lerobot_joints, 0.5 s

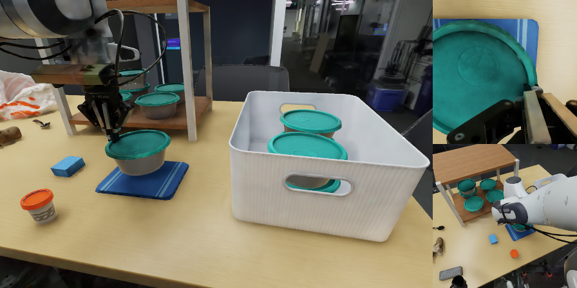R joints 15 -5 8 -141 0 137 -2, 428 185 104, 0 0 -100, -43 90 0, 6. Camera 174 -316 338, 71 54 -46, 59 -80 -2
{"j1.pos": 15.0, "j2.pos": -5.3, "j3.pos": 8.4, "j4.pos": -141.4, "j5.pos": 0.1, "j6.pos": 136.6, "j7.pos": -2.4, "grip.pos": 6}

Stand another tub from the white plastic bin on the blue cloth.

{"j1.pos": 14.9, "j2.pos": -1.6, "j3.pos": 8.5, "j4.pos": -141.5, "j5.pos": -0.8, "j6.pos": 140.4, "j7.pos": -1.7, "grip.pos": 0}
